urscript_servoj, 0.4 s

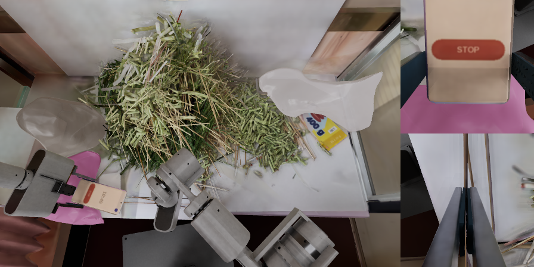R joints -57 100 55 -61 14 97 -34, 366 -100 33, -8 2 -100, 93 -35 -8, 1. L joints -134 -84 152 -72 -56 83 61, 451 180 112, -13 -26 -96, -91 41 1, 76. Torso joints 283. Base. Camera 332 -197 776, 35 -3 -94, -16 -99 -3
servoj([-0.9939, 1.7485, 0.9646, -1.0725, 0.2495, 1.6951, -0.5920]) # right
rq_move(253) # right
servoj([-2.3411, -1.4605, 2.6600, -1.2510, -0.9760, 1.4507, 1.0713]) # left
rq_move(50) # left
set_torso([0.283])
set_base([0.000, 0.000, 0.0000])

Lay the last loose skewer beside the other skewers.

servoj([-0.9385, 1.9000, 0.8649, -0.9124, 0.1922, 1.6000, -0.6240]) # right
rq_move(255) # right
rq_move(81) # left
set_base([0.000, 0.000, 0.0033])
